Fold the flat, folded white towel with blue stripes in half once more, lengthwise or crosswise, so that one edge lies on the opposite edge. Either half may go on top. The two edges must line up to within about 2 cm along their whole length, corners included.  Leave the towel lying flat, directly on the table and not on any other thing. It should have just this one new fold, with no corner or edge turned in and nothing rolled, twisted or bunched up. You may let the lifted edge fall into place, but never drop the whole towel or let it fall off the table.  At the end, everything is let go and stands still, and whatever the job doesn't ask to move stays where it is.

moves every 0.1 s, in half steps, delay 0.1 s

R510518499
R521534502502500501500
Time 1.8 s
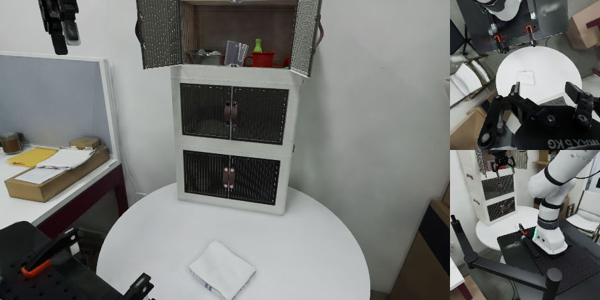C524 R429510372516597484432523569087e397430265

R542570501505498503500
R563598503506498506500
R587630500507496507500
R601652499507496507500
R611664499509496508500
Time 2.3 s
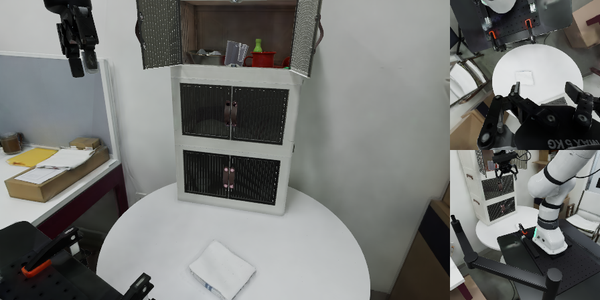C524 R439527373513598487431518570087e400428270

R611668499508494510500
R610668501508494510500
R607668501506494509500
R606670503506494509500
R605672504508494510500
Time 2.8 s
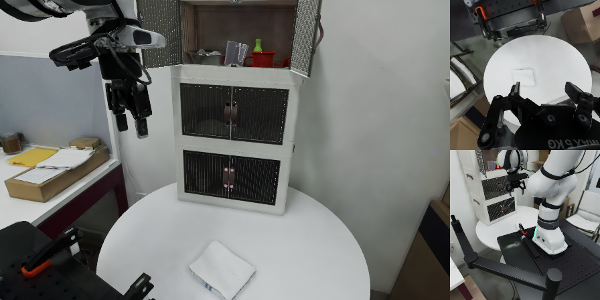C524 R458556372508599493429511570087e413425288

R605674507507494512500
R605676507507494512500
R608678511507494512500
R612678516508494513500
R612680519509494511500
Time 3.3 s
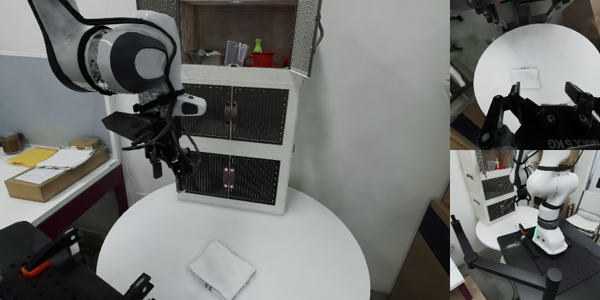C524 R475586371502600498428503569087e439430313

R615684518509492511500
R615686518509492508500
R615686518509492508500
R610676518509494508500
R605664519510494507500
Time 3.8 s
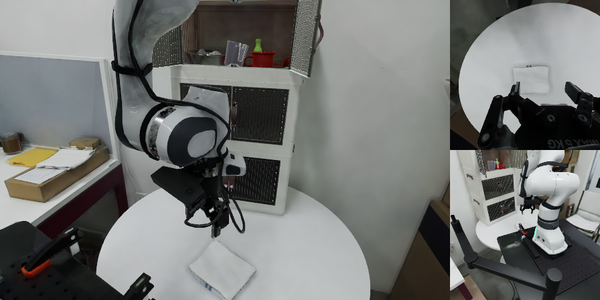C524 R492613372496600502426496567087e466449327

R593642518511494505500
R581624522511494505500
R564596523511496505500
R554576524509496504500
R539552521508496503500
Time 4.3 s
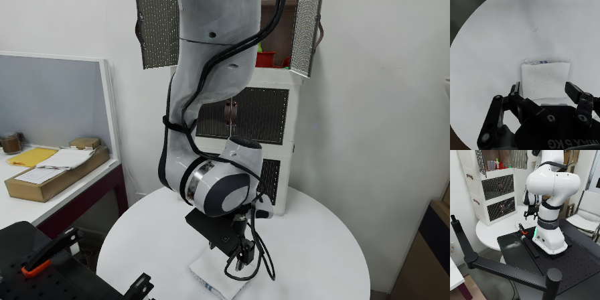C524 R506638372492599506426490566087e484472329

R529534517506496502500
R518518512
R512506510
R507500507
R507498504
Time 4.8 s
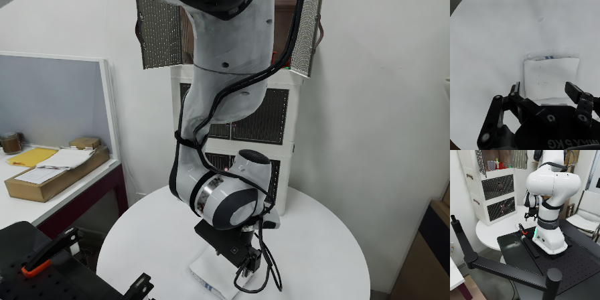C524 R509642374491599508426488566087e488479328

R506498502
R506498502
R504498501
hold
hold
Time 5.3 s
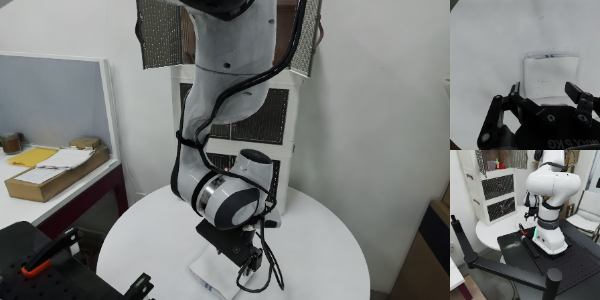C524 R510642374491599509425488565087e488479327

hold
hold
hold
hold
hold
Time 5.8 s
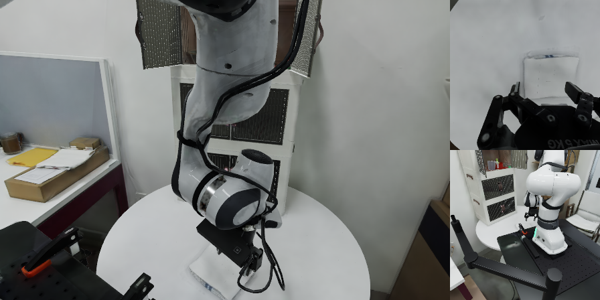C524 R510642374491599509425487564087e489480326

hold
R506514499498500499488
R513530499498500499488
R521554497498498499472
R528574494498498499481
R529582493499498497467
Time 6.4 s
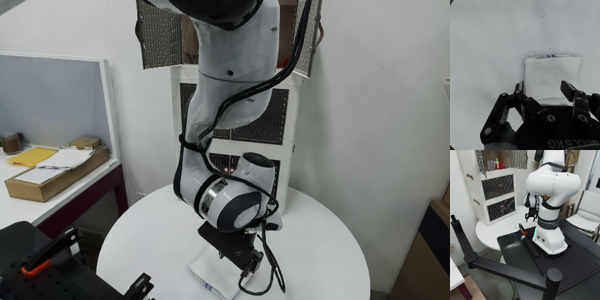C524 R511646374490599508424487564065e489484327

R528584494499498497477
R524574497499500497481
R521562497501500498491
R517546499501500498494
R516534498
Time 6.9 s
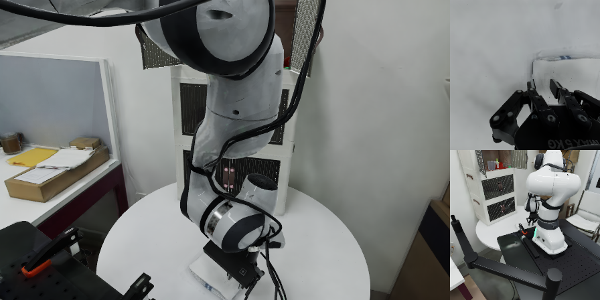C524 R513658374490599508424487564036e492494328

R513524499
R510516499
R508510498
R507506497
R505504496499498497465
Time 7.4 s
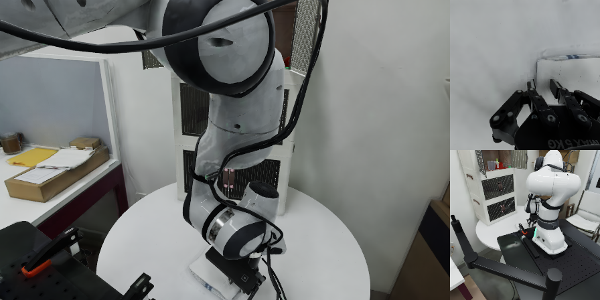C524 R515662374490599509425487564036e492498327

R505502496499498497465
R505502496499498497467
R505502496499500497477
R502502497499500497487
R501502498499500497492
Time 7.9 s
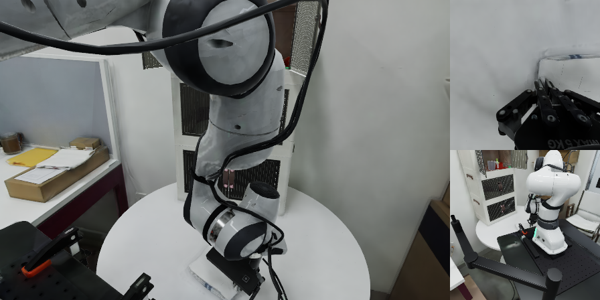C524 R515662373490599508424487564009e492499327

R500500500499500497492
R499500502501500498492
hold
hold
hold
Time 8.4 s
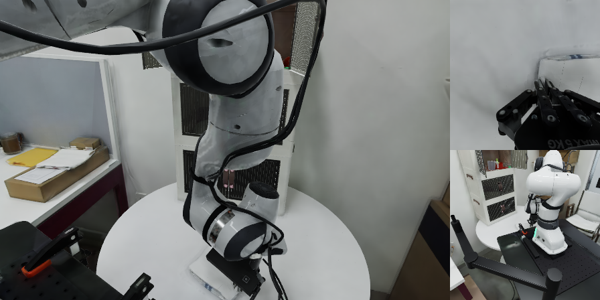C524 R515662373491599508424488564009e492499328

hold
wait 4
R497486501497500501492
R494472501
R491452506497500498492
R487430508495502497492
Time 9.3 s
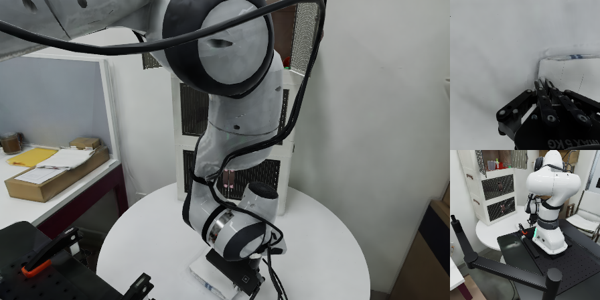C524 R515661374492599509423488563009e490497330

R475410517488502490492
R466398523481502485492
R447396537475504476492
R434398550469504470492
R425414556469506467492
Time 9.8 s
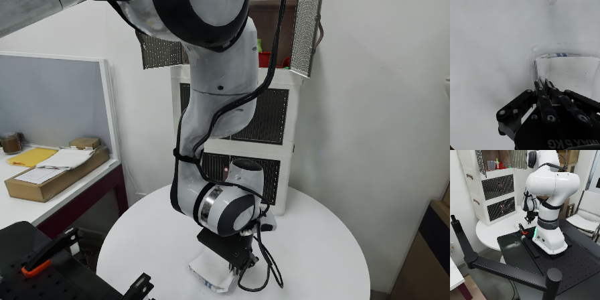C524 R510649380502600499422502562009e478486342

R421432558470506469492
R438452540475506476492
R444472535474508478492
R449488531474508478492
R463494523477510480492
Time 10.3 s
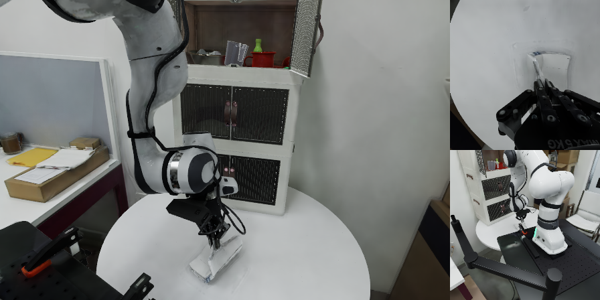C524 R496641391519597485424525560009e449480363

R460514536477508477492
R459532540475508476492
R471534533480506480492
R475544534482506481492
R482546527483506482492
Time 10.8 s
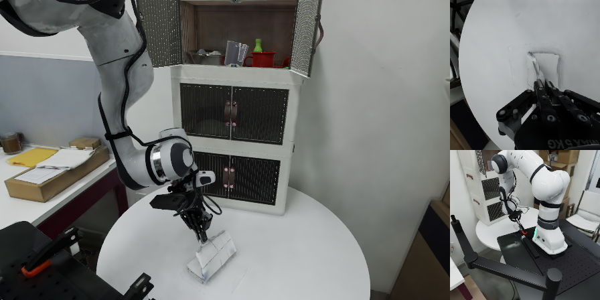C524 R487644397531591474428541556009e431486369

R489544524484508485492
R491542521486508486492
R492538519487506487492
R495532516489506488492
R495528511488506490492
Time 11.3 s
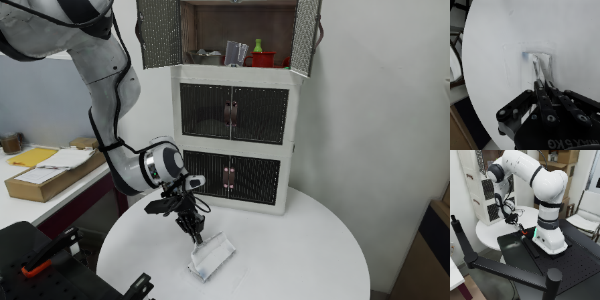C524 R485650401538587468432550553009e423495372

R496522507491506492492
R496522507490506493492
R497520505491508492492
R494522506491508492492
R495518504493508493492
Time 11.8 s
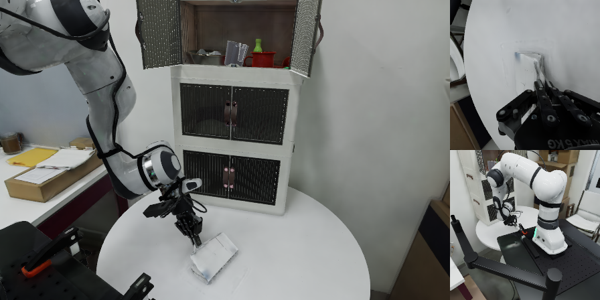C524 R484653402542584465434555552009e421500372

R496514502493506496492
R497508501495506497492
R497506501494506498492
R497504498496506499492
R496504499496506499492
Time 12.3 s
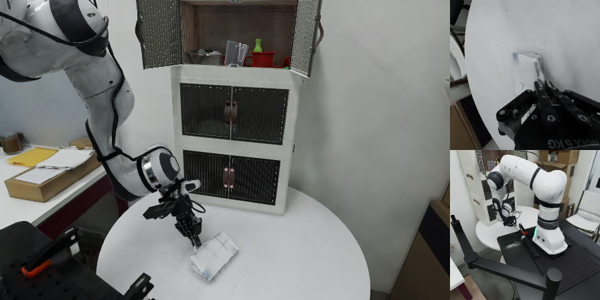C524 R484654403543582463435557551009e420503372

R496504499498506499492
R496504499
R497504498
R497502498
R497502498
